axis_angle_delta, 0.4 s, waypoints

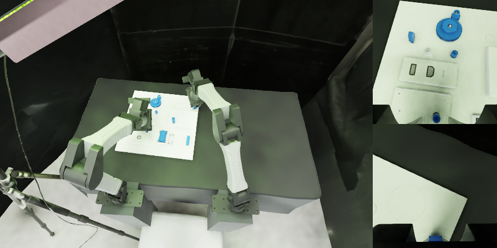R 488 -55 26, 41 16 -90, 37 -93 0, 17. L 321 185 60, 59 4 -81, 7 -100 0, 39. Camera -170 -43 932, 52 3 -86, 6 -100 1

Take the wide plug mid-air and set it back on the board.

right position: 0.0 0.1 0.0; rotation: 0.55 -0.71 -0.45 1.0; gripper: 3.9
left position: 0.0 -0.2 -0.6; rotation: -0.49 0.39 0.78 0.7; gripper: 3.8
